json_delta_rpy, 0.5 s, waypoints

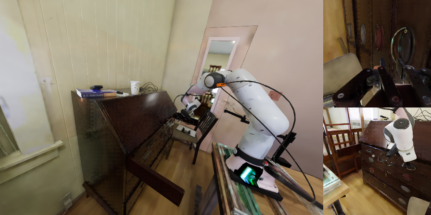R 491 -478 -38, 50 -2 -87, 86 -4 50, 26. Camera 348 584 438, 32 -89 -32, -91 -39 16

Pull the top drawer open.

{"arm": {"position": {"x": 51.7, "y": 8.6, "z": -67.3}, "rotation": {"roll": -0.1, "pitch": 0.3, "yaw": 0.2}}}
